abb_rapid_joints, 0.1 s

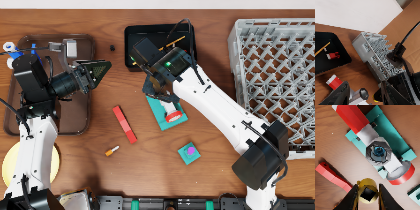R joints 44 116 110 -74 5 60, 324 33 175, 18 7 -98, -28 -95 -12, 19. L joints 14 78 50 1 67 -19, 363 186 275, 58 -79 -18, -52 -53 67, 31. Camera 29 38 898, 34 1 -94, 1 -100 0
T_ROB_R: MoveAbsJ [44.2,116.0,110.2,-73.9,4.6,60.3], vmax, fine, tool0;
T_ROB_R: g_MoveTo 19.0;
T_ROB_L: MoveAbsJ [14.2,77.7,49.5,1.5,66.7,-19.1], vmax, fine, tool0;
T_ROB_L: g_MoveTo 31.1;

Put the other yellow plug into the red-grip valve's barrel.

T_ROB_R: MoveAbsJ [44.9,119.7,112.7,-75.1,12.5,63.3], vmax, fine, tool0;
T_ROB_R: g_MoveTo 12.5;
T_ROB_L: g_MoveTo 30.9;
